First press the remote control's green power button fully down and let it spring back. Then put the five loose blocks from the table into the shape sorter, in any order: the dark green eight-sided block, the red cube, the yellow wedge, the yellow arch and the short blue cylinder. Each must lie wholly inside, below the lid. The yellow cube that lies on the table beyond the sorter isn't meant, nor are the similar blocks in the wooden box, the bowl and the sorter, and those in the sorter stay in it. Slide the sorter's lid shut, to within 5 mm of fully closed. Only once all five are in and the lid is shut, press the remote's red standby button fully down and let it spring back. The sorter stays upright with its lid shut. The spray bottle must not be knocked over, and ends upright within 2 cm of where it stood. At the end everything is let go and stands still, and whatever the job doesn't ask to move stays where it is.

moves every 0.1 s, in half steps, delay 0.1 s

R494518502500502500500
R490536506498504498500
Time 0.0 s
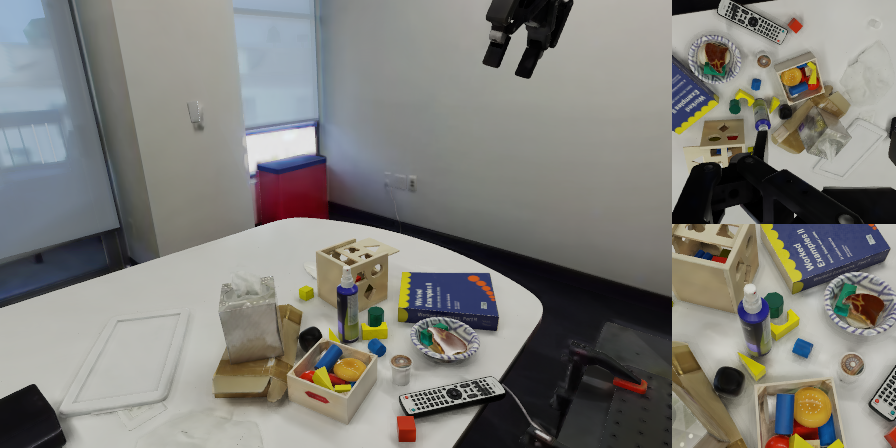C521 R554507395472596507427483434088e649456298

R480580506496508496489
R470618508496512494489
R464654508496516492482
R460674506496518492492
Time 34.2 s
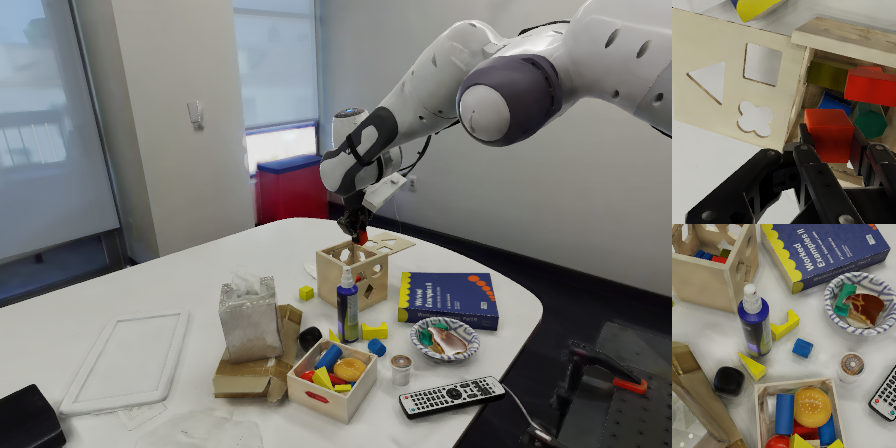C521 R512609504508596528437526427030e561507388

hold
R484502516504500512490
R464508532510500522490
R448516544514498532490
R442528554518498536490
R458548544514498528490
R472564532510500520490
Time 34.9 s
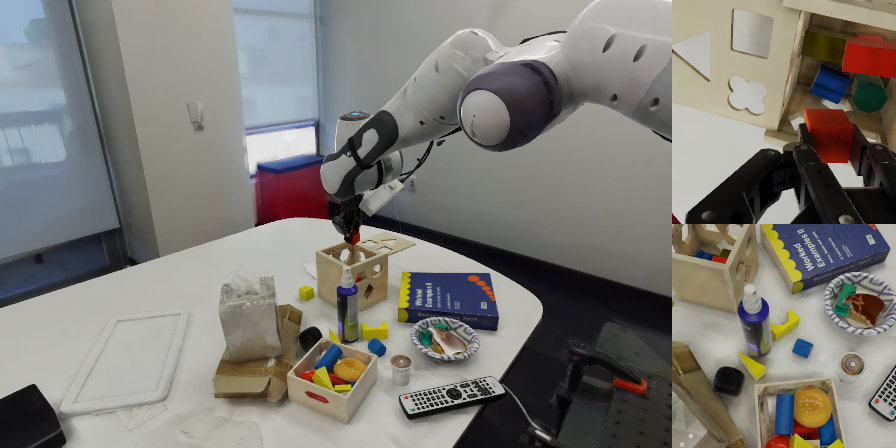C521 R506611508497594533435523428030e562510390

R480574522506500514490
R482578518506500510490
R484576516506500510490
R484572516506500510490
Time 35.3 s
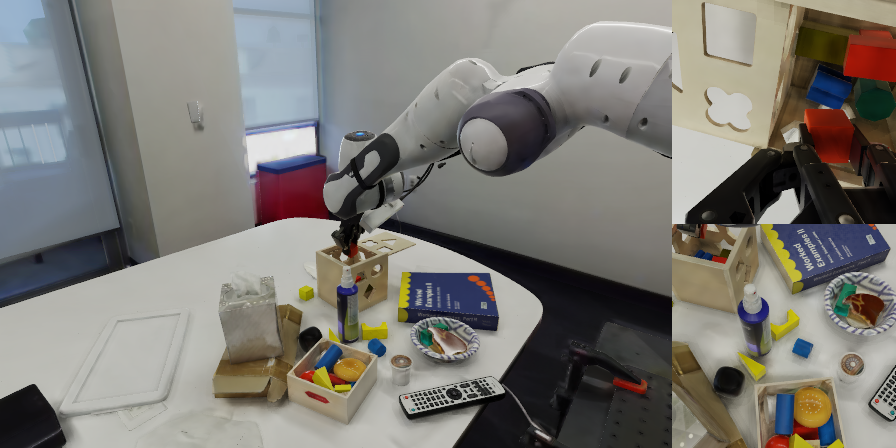C521 R505621510494594533434522428030e563519392

R486562516506502510490
R486552518506502510490
R486532518506502510490
R486516518506504510490
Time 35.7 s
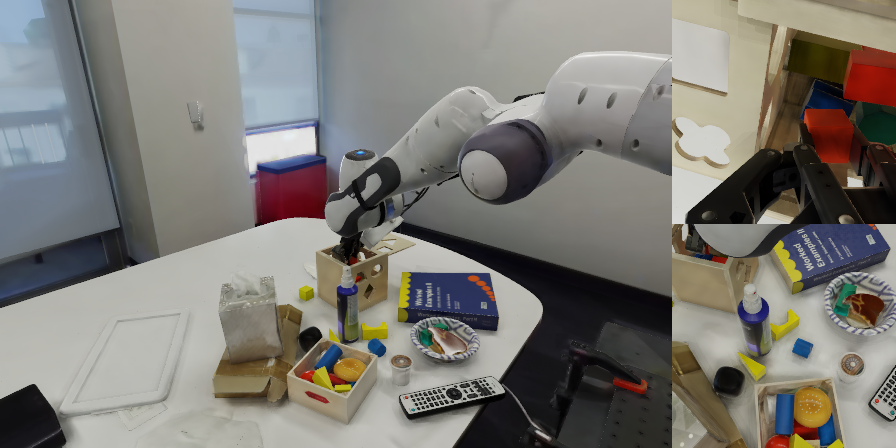C521 R505631510494594534435522427030e564528392

R488504516506504510514
R488498512504504508509
R490498510504504508509
R492498510504504508508
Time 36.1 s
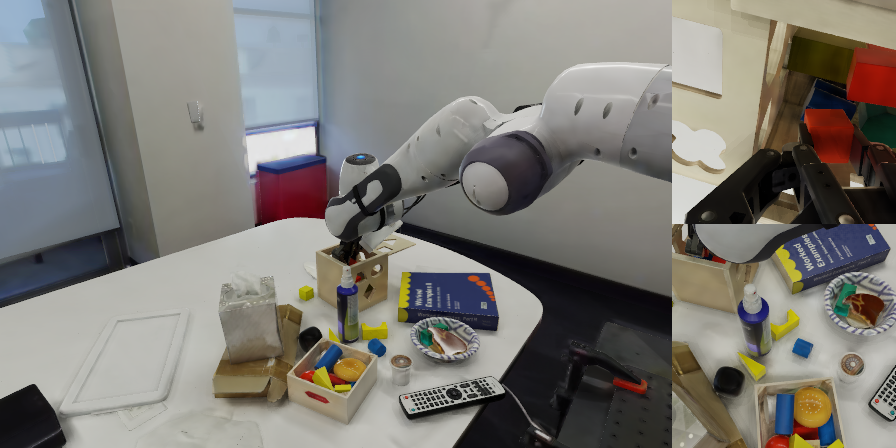C521 R504632511493594535435522427034e565531393

R494502508502504506500
R496504504
R498504502
hold
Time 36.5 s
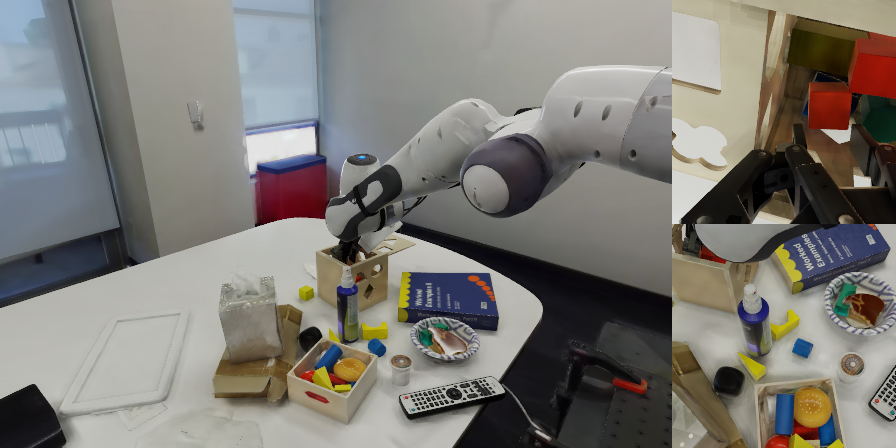C521 R504632512491593536433521428039e566532393

hold
hold
hold
R508472488
R516446474
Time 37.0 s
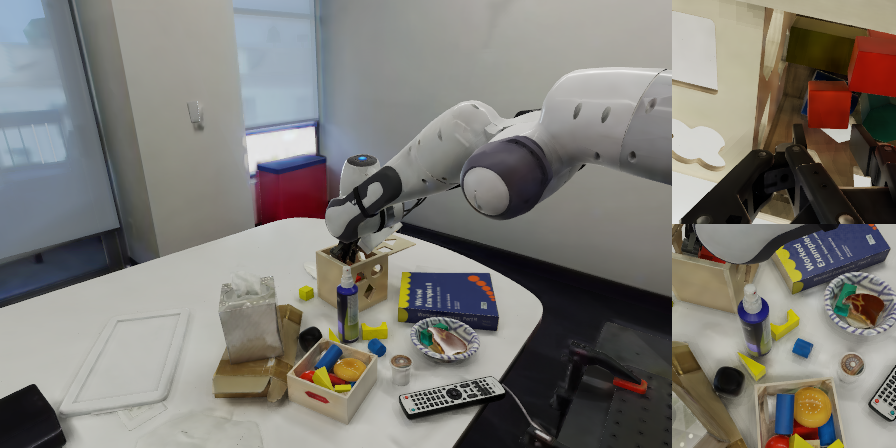C521 R503632512490593536433521429039e566532393

R516422472
R516404466
R510398456492500496500
R508400448490502496500
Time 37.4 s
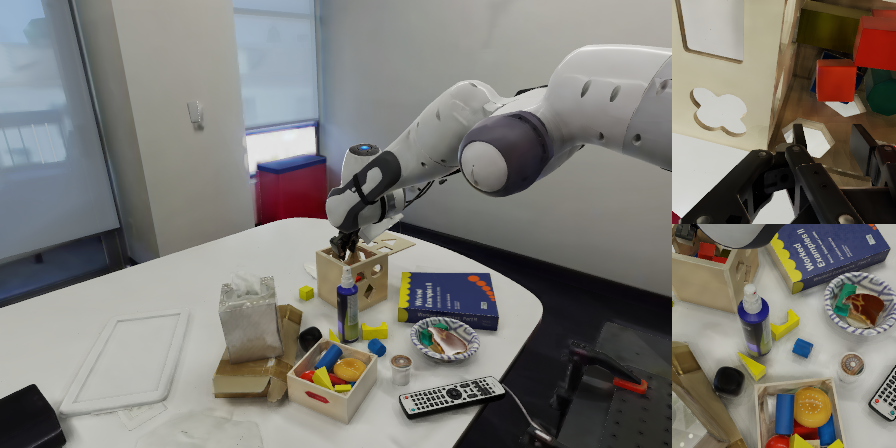C521 R503623513489591539432521430039e564523392

R496414410482514500500
R484426376476528502500
R470430340468542502500
R464426318464550502500
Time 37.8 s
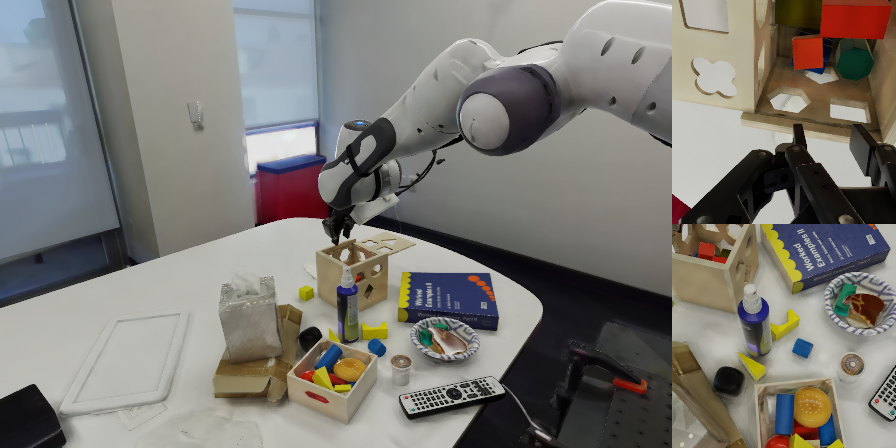C521 R498611506487593536426515435039e561509388

R466420310462556500500
R472414312462560498500
R484420310462564496500
R490428310462566496500
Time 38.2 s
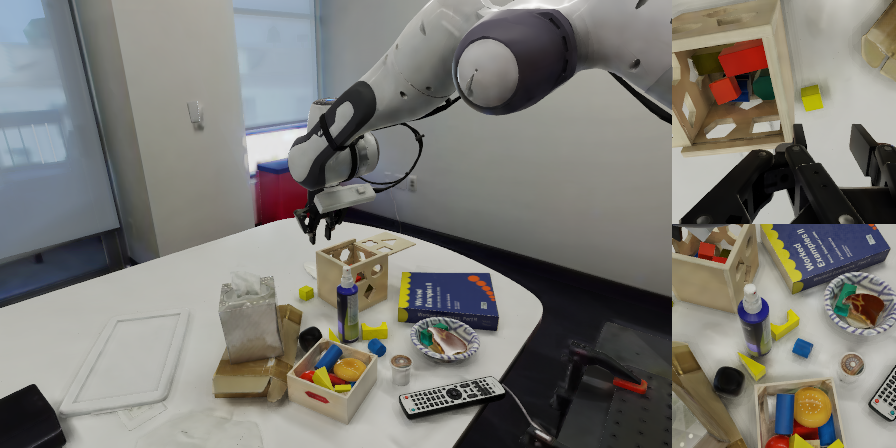C521 R485601483491597524411503455039e555495378

R506462322464564494500
R520490334466562494500
R558542356472552492500
R590580370476544492500
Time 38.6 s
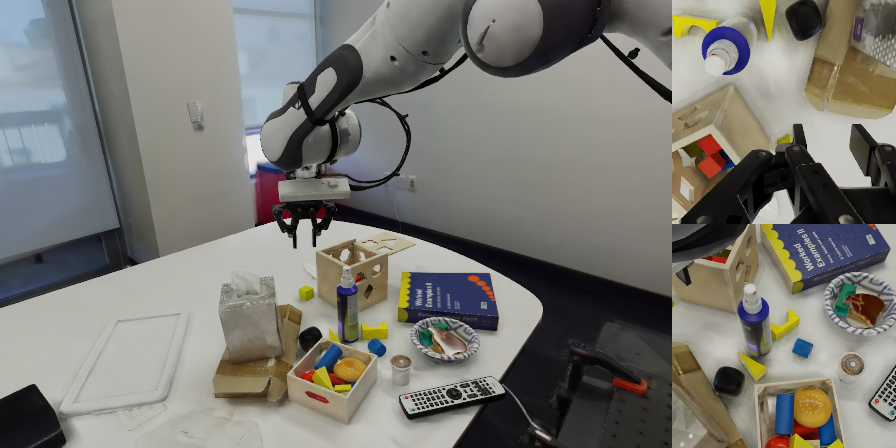C521 R479596460495599510401497483039e553486368

R600610396482534490500
R594622418488526494500
R568626440492518496500
R546630456496512498500
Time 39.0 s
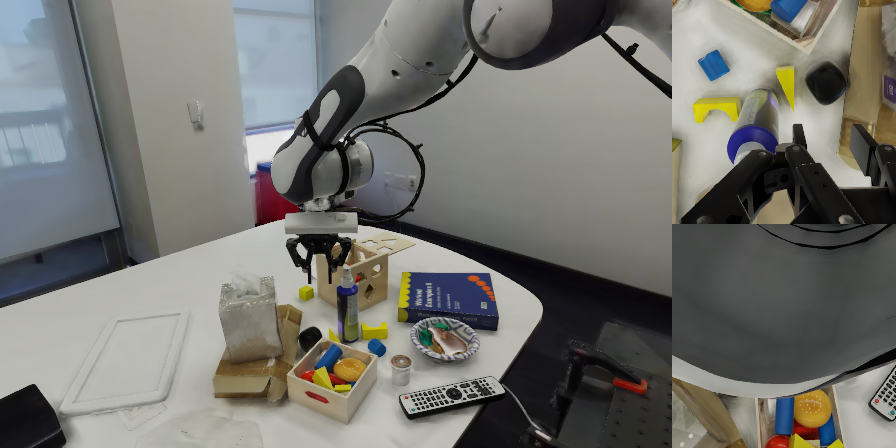C521 R489613447500600502400500500039e551486365

R528632472498508498500
R518632486
R516608492
R512584496
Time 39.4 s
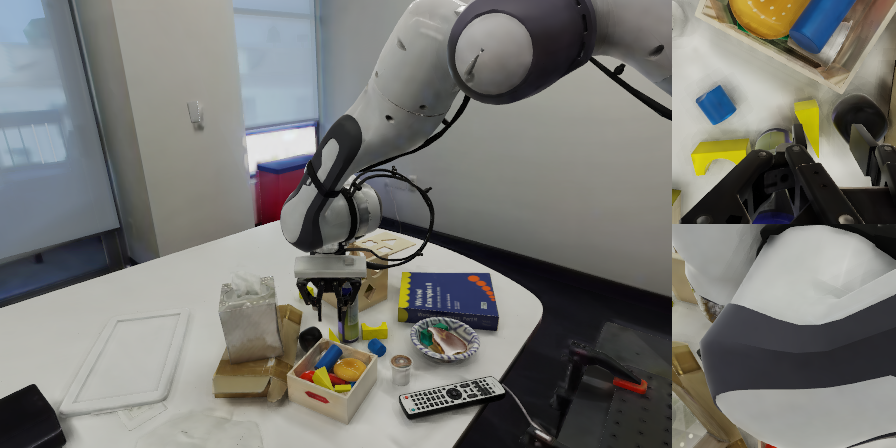C521 R493633442501600501400501503039e548494367

R506546500
R502518500
hold
R500492500
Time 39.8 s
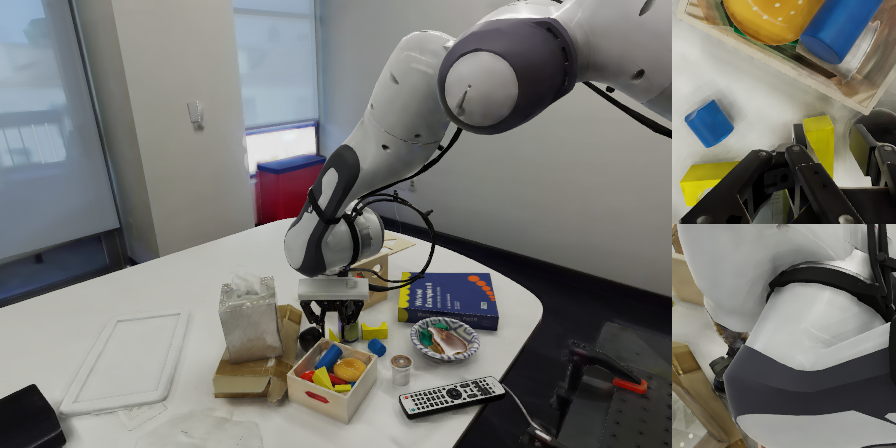C521 R494642442501600501400501503039e547500369

R502494498
R506496498
R506496496
R506496496
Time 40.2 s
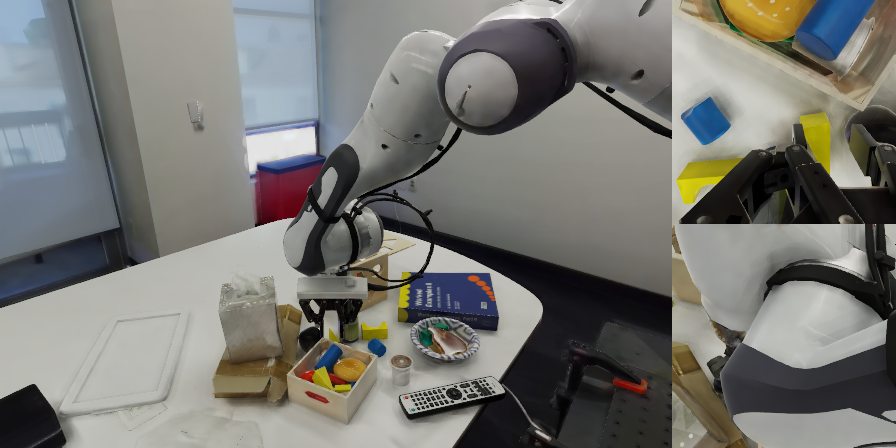C521 R494641442500600501400500504039e547500369

R504496494
R504496494
R502494494
R504494494
R504494496
R504496494
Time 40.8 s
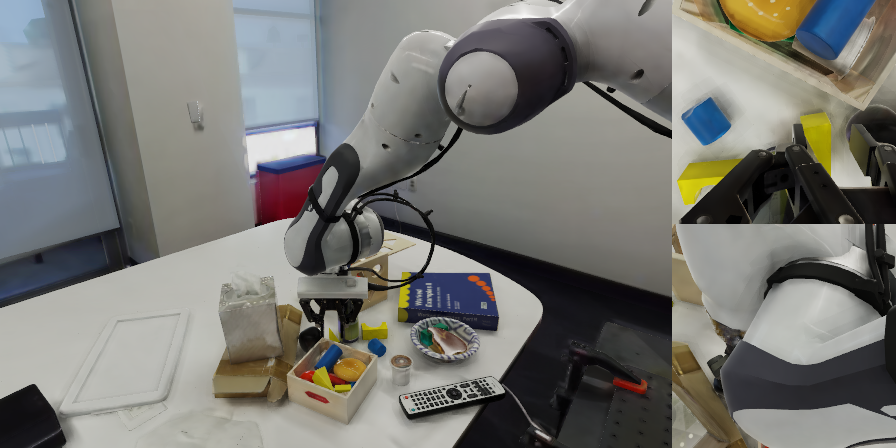C521 R494641442500600501400500504039e547500370

R506496494
R506498494
R504498496
hold
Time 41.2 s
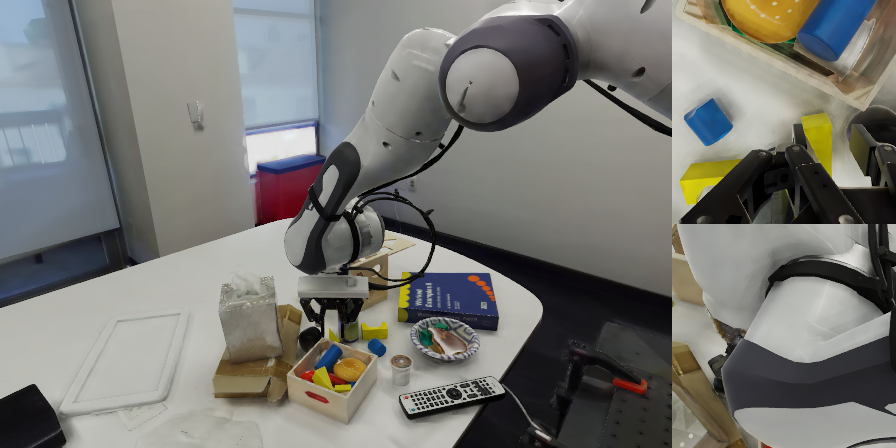C521 R494641442500600501400500504039e547500370

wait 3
R498506502
R496512506
R494516508
R494516510
R496522510
R500526508
R502532508502500498500
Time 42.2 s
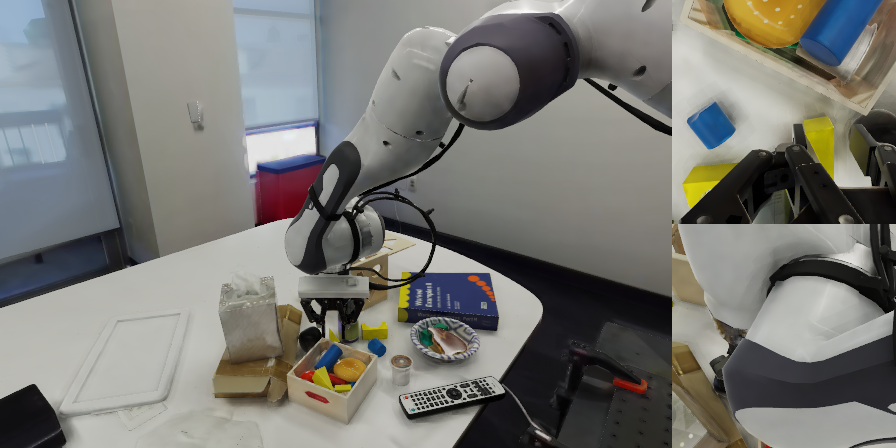C521 R495641441501600500400501504039e547499369

R500530508
R496524510
R494520512
R492516514
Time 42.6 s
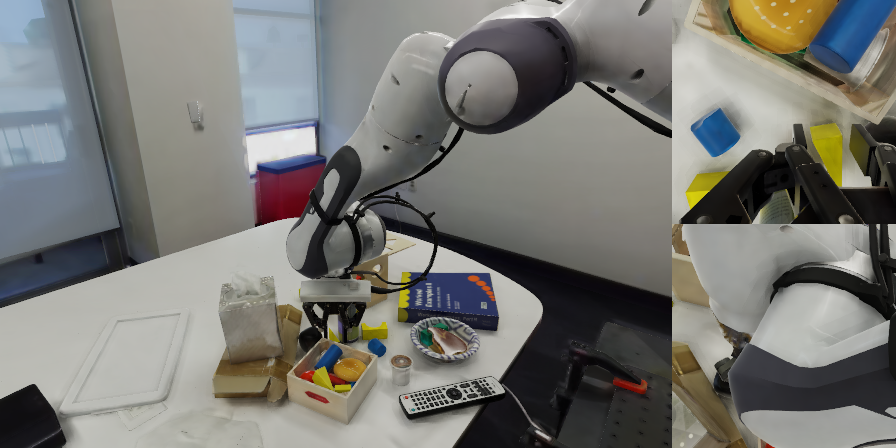C521 R496643440502600499400502504039e547500370

R490514514
R490514514
R490514514
R492512514
R496508512
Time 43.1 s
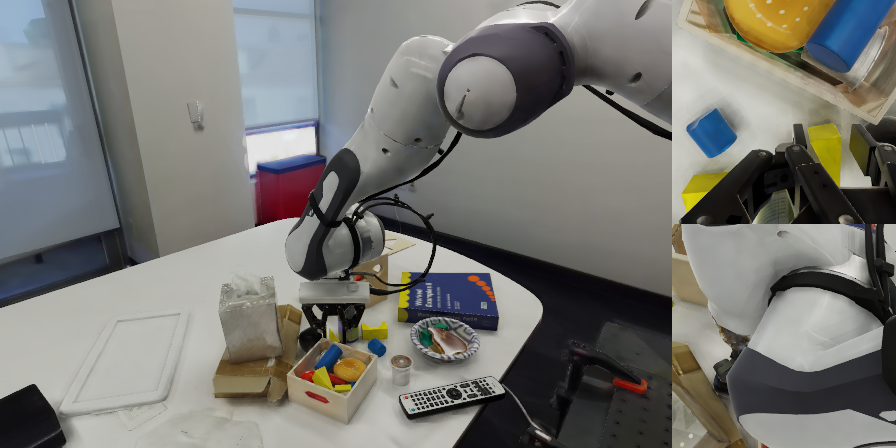C521 R495644441502600499400502504039e547502370

R498510510
R500512510
R502512508
R500510506
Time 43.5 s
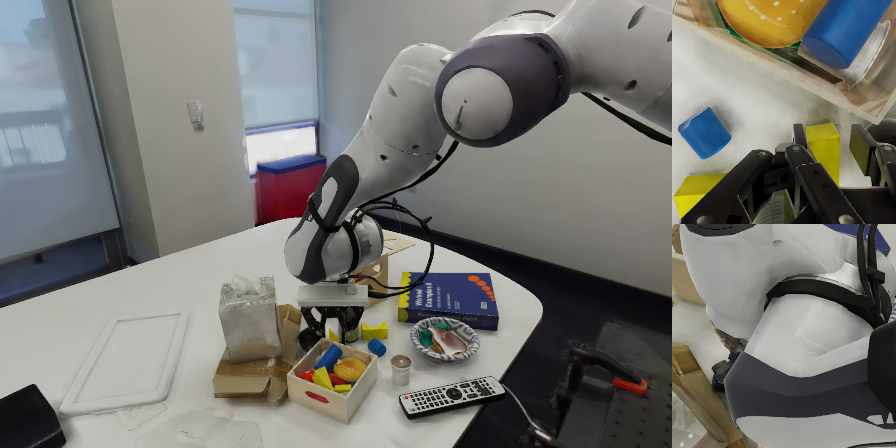C521 R495646442502600500400502504039e546504370

R500504504
hold
hold
R500496502
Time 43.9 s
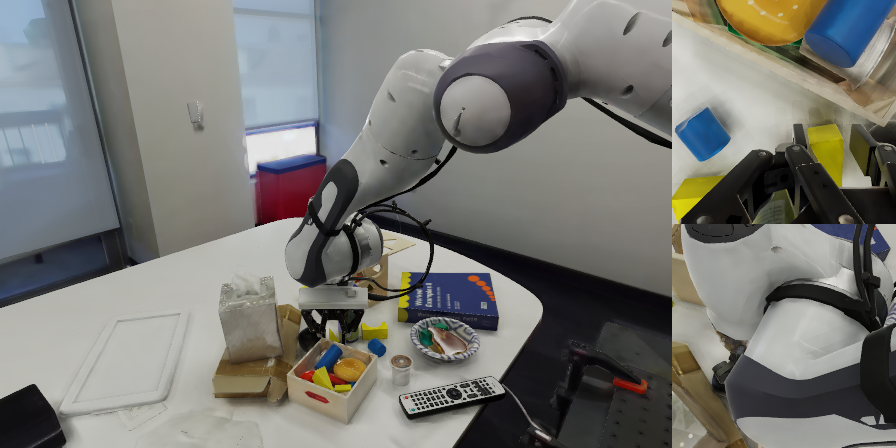C521 R495647442502600500400502504039e546505371

R500496502
R500496502
hold
R500502498
R502510498
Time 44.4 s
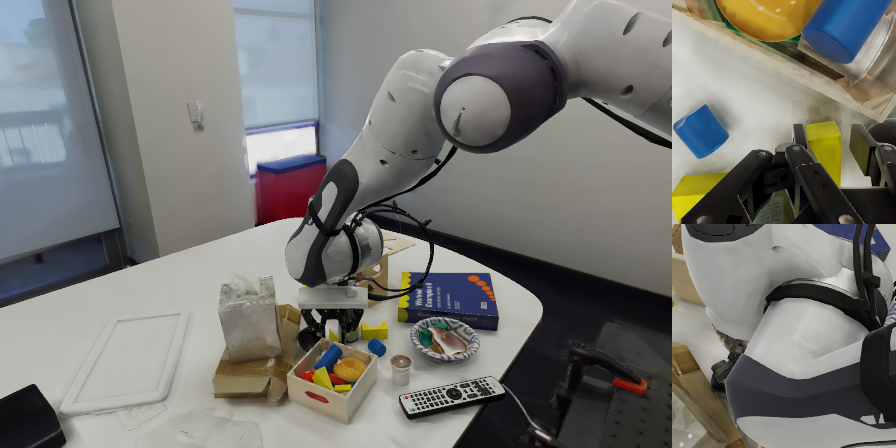C521 R494647443501600501400501504039e546505371

R502516498
R502518498
R500516498
R498510498
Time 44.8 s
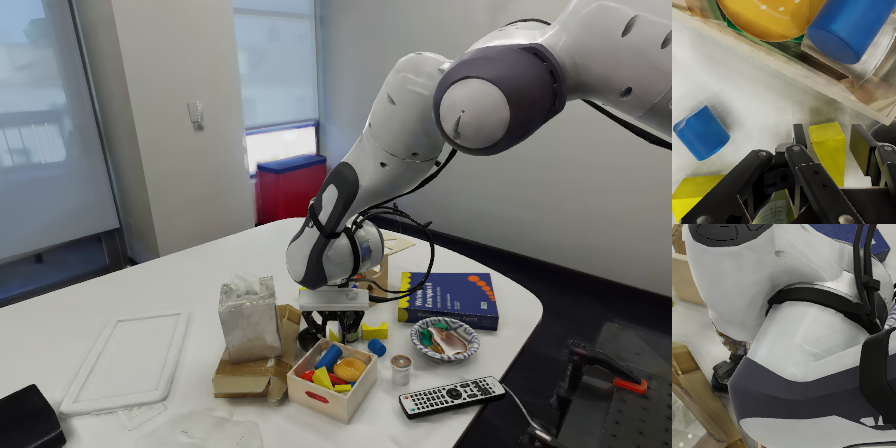C521 R495648443502600501400502504039e546506371

R496506498
R496504498
R496504498
R498504498
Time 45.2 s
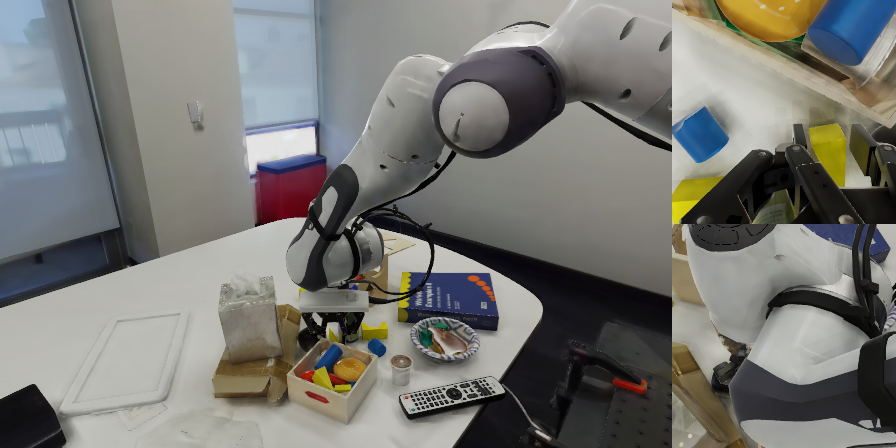C521 R495649443502600501400502504039e546506371

R500504498
hold
hold
hold
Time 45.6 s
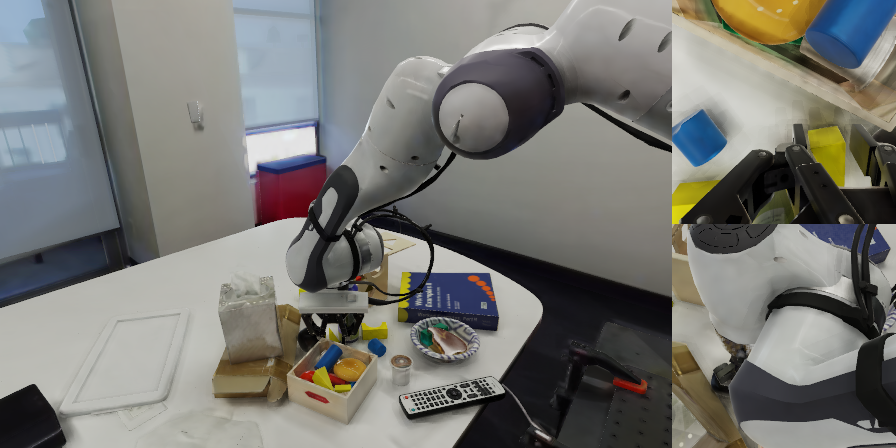C521 R495650442501600501400501504039e546507371

hold
R500500500500500500462
R500500500500500500462
R500500500500500500465
R500500500500500500475
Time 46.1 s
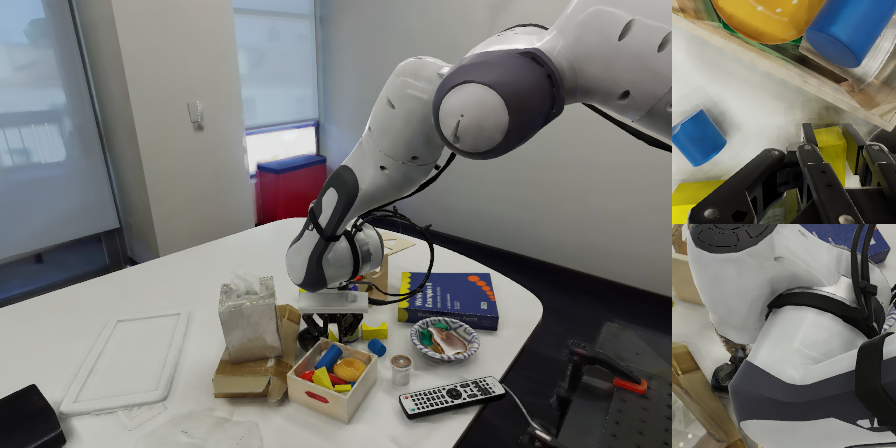C521 R495650442501600501400501504025e546507371

R500500500500500500476
R500500500500500500476
R500500500500500500476
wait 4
R506472494
R512446488
R512406486
R516372482
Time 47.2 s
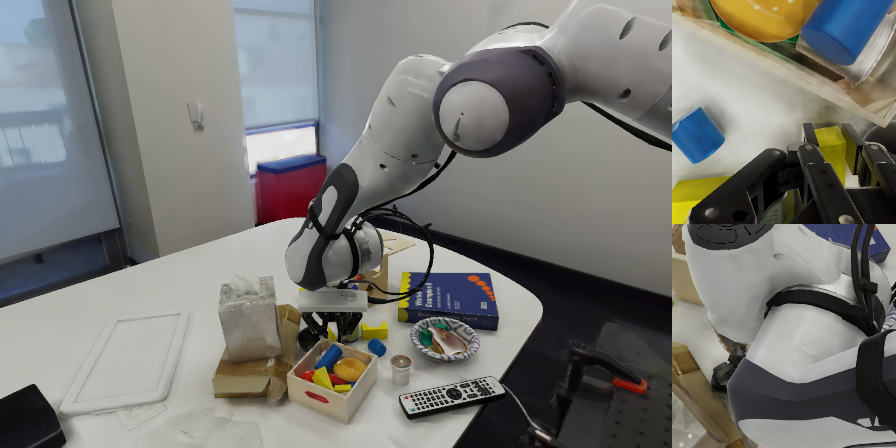C521 R494648443501600501400500505024e546505371

R518348480
R522338474498496494490
R512336482496490494490
R502340492496484496490
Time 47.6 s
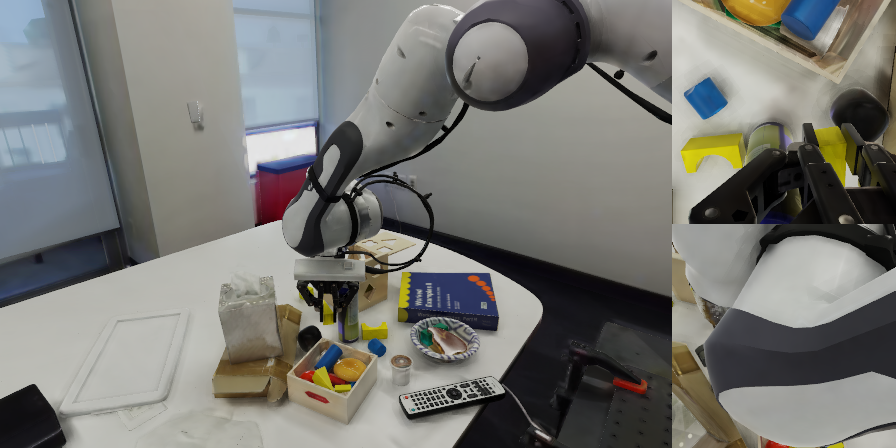C521 R491629445498600503400498503024e549493368

R482350522498472498490
R466362548500458500490
R480396588504438502490
R496430620508422506490
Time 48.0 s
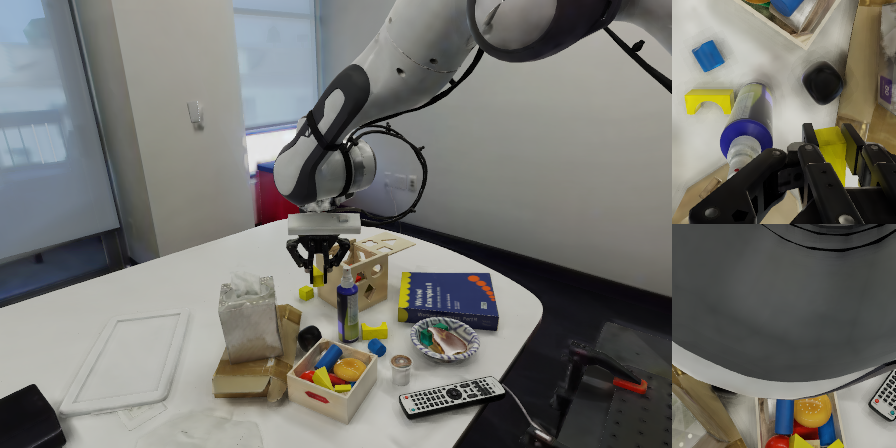C521 R486608450496600505401497489024e554484368

R522474650510410506490
R536506670512404506490
R552530672514402506490
R558544666518400506490
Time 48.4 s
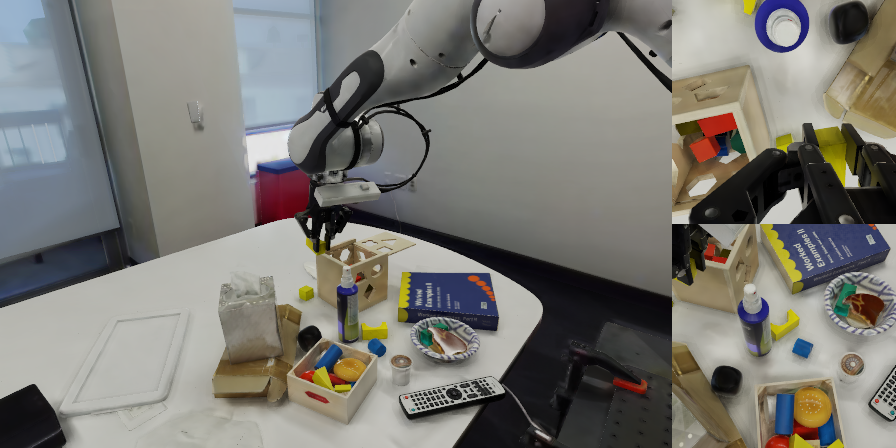C521 R489601472489599509414495449024e560488378

R558546652520404506490
R552544640522408506490
R534532604520428504490
R520524570516446502490
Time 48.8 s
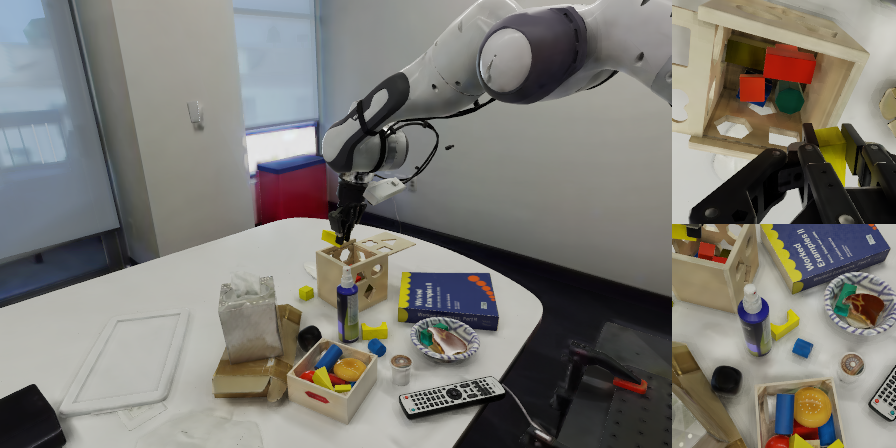C521 R502607495481598511445499416024e569499391

R498516534512466500490
R484508510508478500490
R480502500504486500490
R482502498504490500490
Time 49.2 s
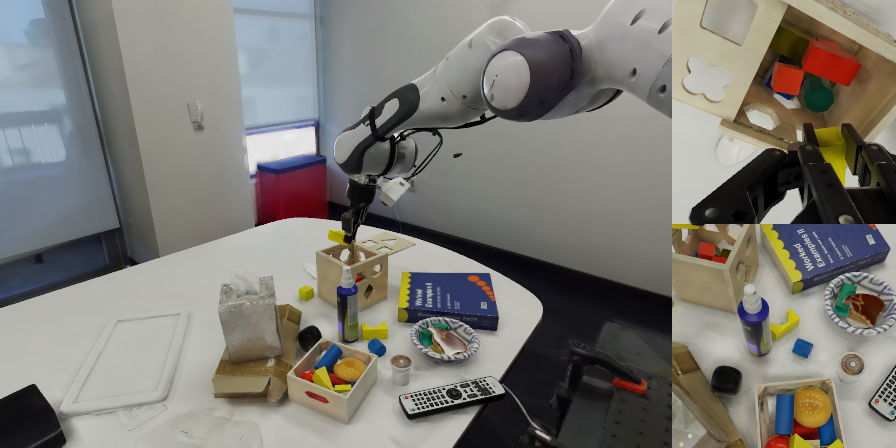C521 R504609502478597513458502409024e572505396

R488502498504492498490
R492504498502492498490
R494504498502494498490
R494504498
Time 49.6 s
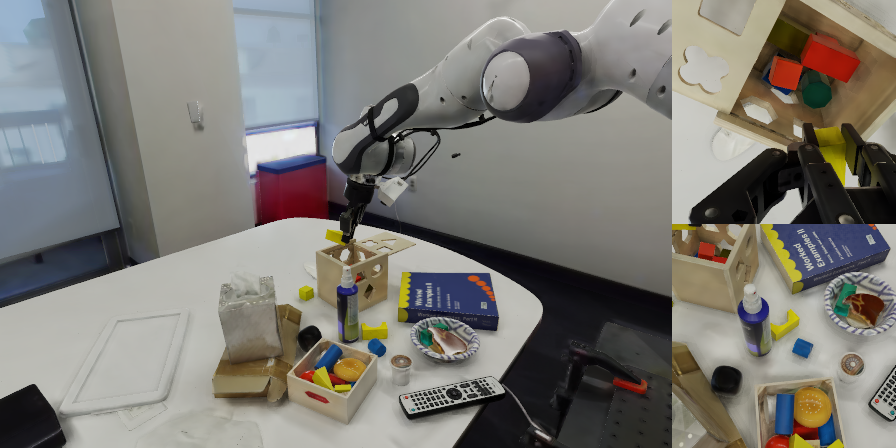C521 R503609502478597513461503408024e572506395

R496502498
hold
hold
hold
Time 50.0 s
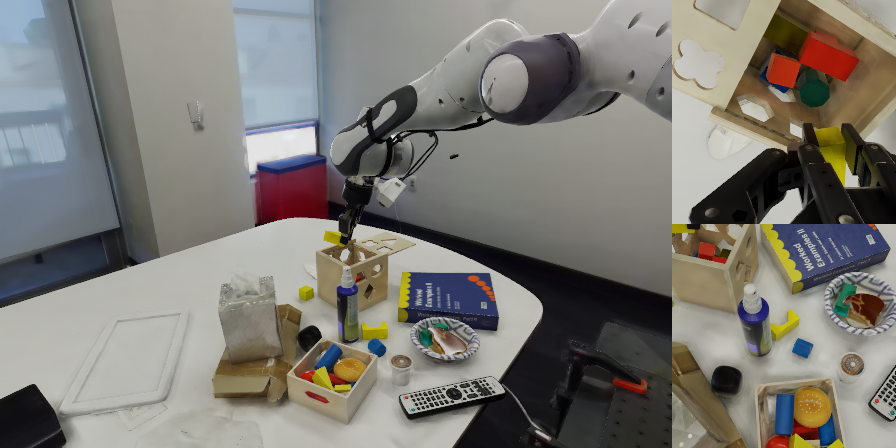C521 R502609501478597513463504407024e572506395

R504500502
R504500502
R504500502
hold
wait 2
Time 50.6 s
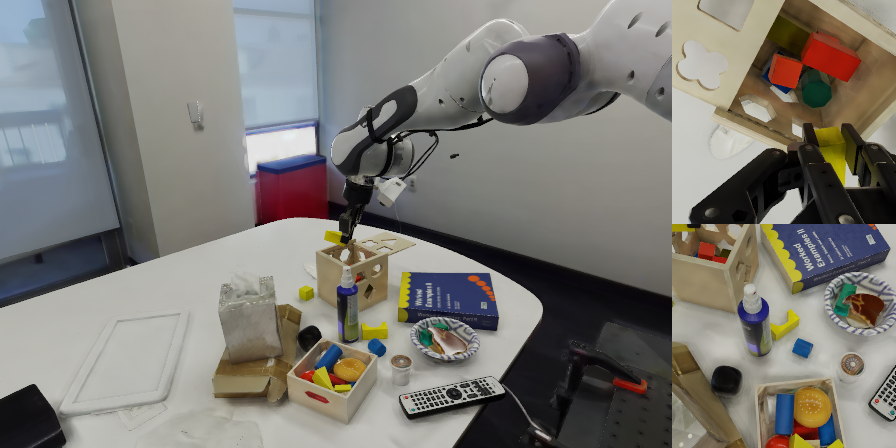C521 R503609502478597513462504407024e572506395

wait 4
R498524502502502500490
R496548506
R494572506
R494586508
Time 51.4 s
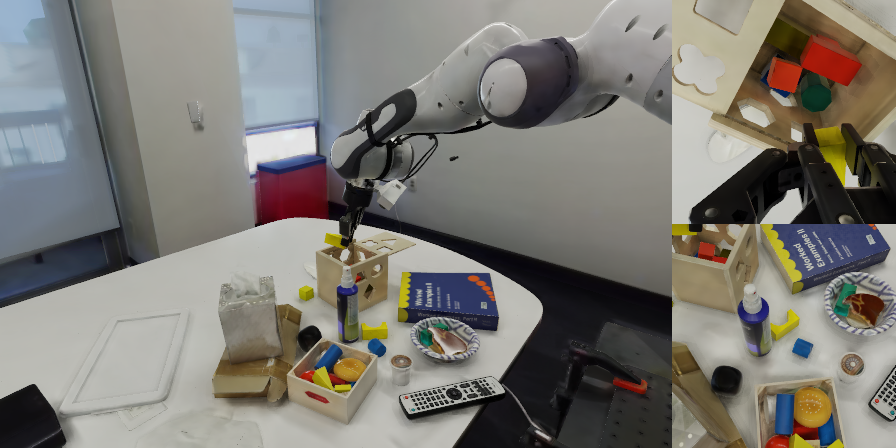C521 R503612501479597513463504407024e571508396

R494590510
R494590510
R494574512
R492562512
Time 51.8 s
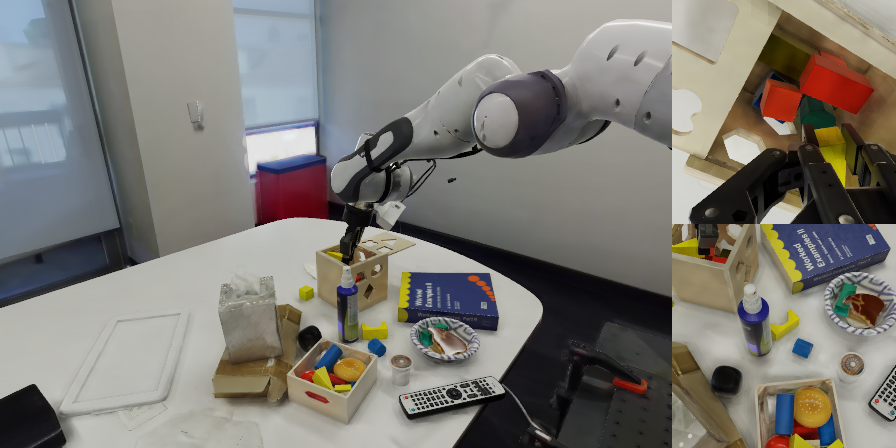C521 R503626501479597513463504407024e571518396

R492536514
R494516514
R494502512504502502514
R496496510504502502509
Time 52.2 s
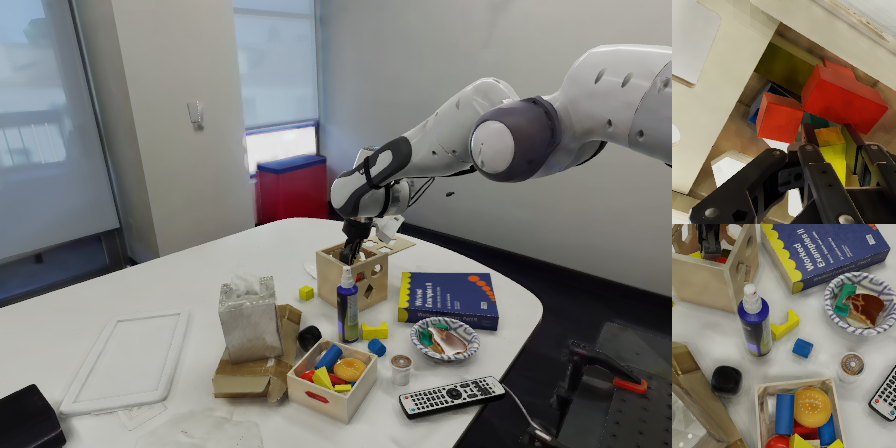C521 R502632501479597513463505407024e570525397

R498496508502502502509
R498498506
hold
hold
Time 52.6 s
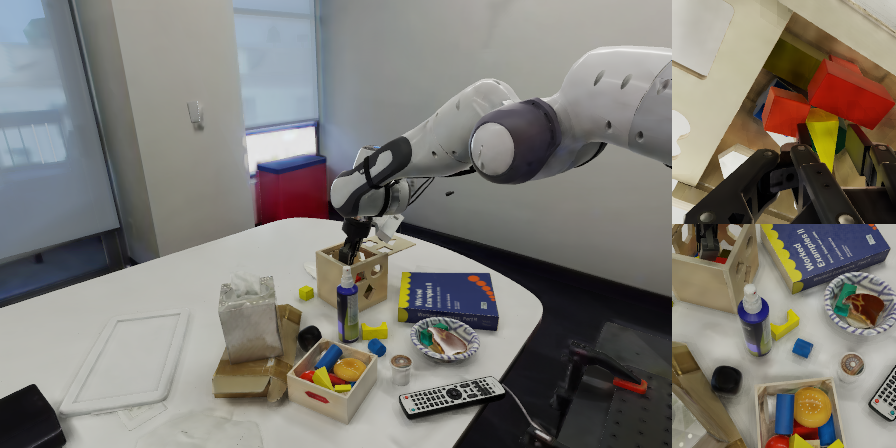C521 R502632502479597514463506407033e570526397

hold
hold
hold
hold
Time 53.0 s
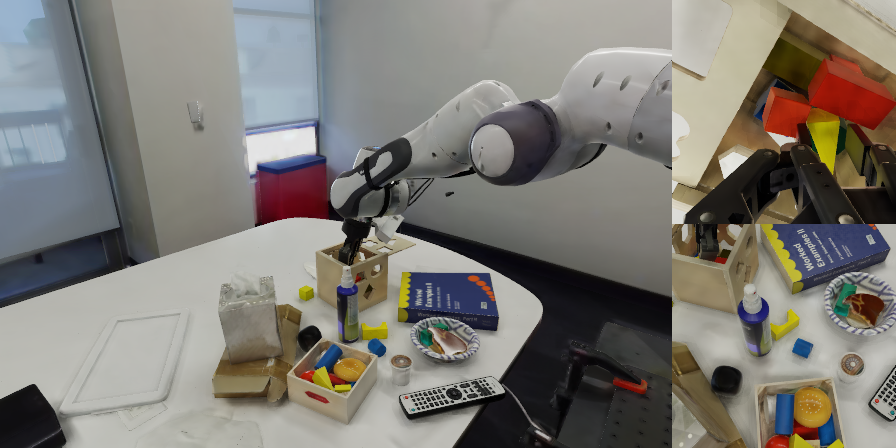C521 R502632502479597515462506408033e570526397

hold
R510472488
R516446476
R518422472
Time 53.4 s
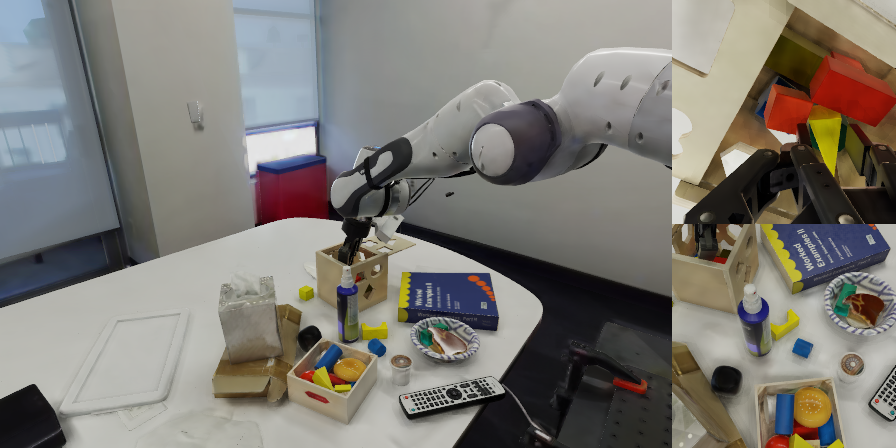C521 R502631503478596516461506408033e571525397

R518402468
R522392454494494494500
R528394442494492492500
R542404400492480486500
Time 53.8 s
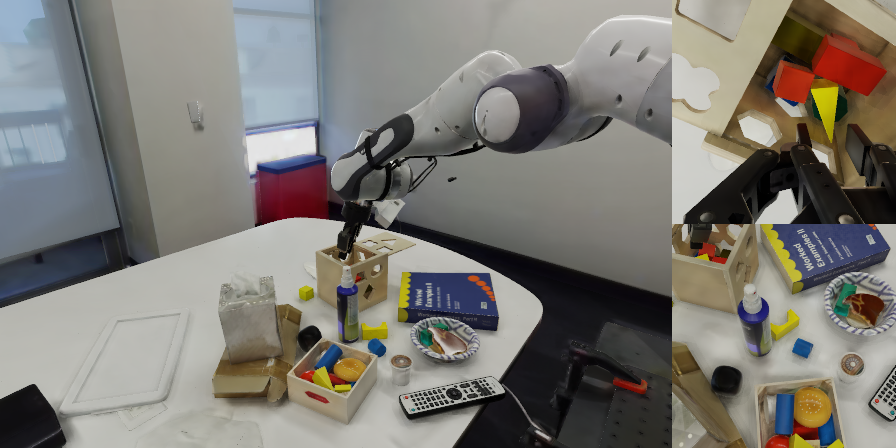C521 R502619504477596517461507408033e571513396

R556414364490470482500
R566438328486460478500
R576456308486454478500
R578504310486454478500
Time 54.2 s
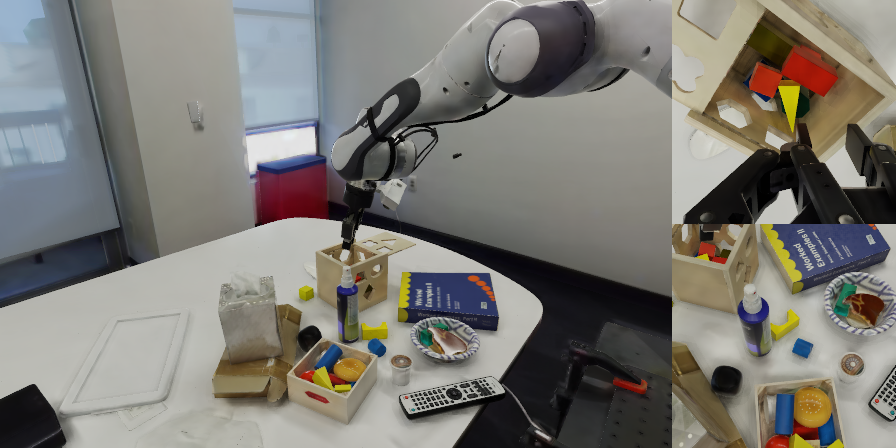C521 R504609491481598512474507404033e572496392

R578544320488456480500
R572594348490464484500
R564628372492470488500
R556640402494476490500
